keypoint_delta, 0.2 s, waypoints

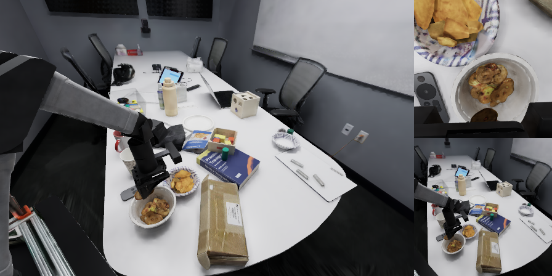R -197 475 331, 11 99 -4, 48 -9 -87, 38. Camera 580, 2 59 80, 100 -4 0

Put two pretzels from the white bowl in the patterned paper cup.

R474457534503497513508502526
